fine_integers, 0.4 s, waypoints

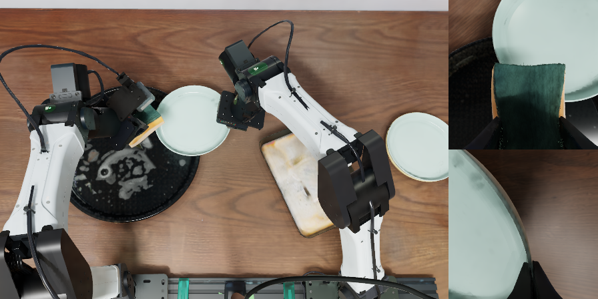R 373 14 87, 1 26 -97, -15 -95 -26, 2. L 347 218 157, 37 -43 -83, -74 -67 2, 38. Camera 31 39 906, 32 -1 -95, 0 -100 1
37310,1370,8687,-28708,2266,82,234,34678,21750,15742,25480,-11140,7762,3792

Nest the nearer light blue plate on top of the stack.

37419,1743,10180,-28334,2046,-230,0,34684,21768,15754,25490,-11149,7760,0
